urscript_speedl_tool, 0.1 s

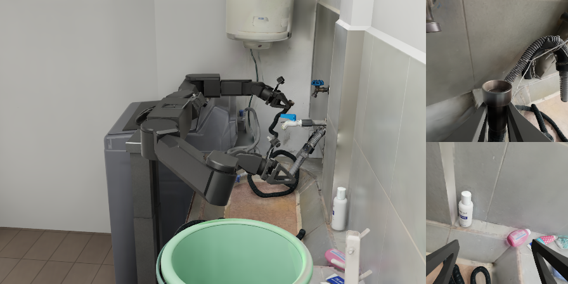R 246 611 1341, 93 34 -12, -3 -26 -96, 90. L 349 578 2072, 78 38 -49, -49 -10 -86, 21. Base. Camera 834, 0 34 94, 100 0 0

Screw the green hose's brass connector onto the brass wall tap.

speedl(in_tool([0.000, 0.000, 0.000, 0.00, 0.00, 0.00]), a=5) # right
rq_move(24) # right
speedl(in_tool([0.049, -0.133, 0.051, -0.05, 0.10, -0.03]), a=5) # left
rq_move(255) # left
set_base([0.000, 0.000, 0.00])
